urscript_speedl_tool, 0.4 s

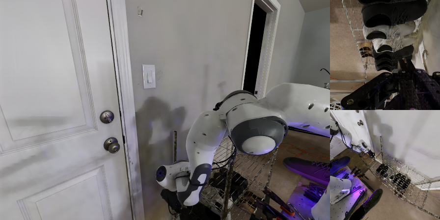R 137 708 646, 50 77 40, -62 -1 79, 5. Camera 533, -1 27 96, 100 3 0

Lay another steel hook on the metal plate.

speedl(in_tool([-0.005, 0.002, -0.016, 0.00, 0.01, 0.01]), a=5)
rq_move(254)
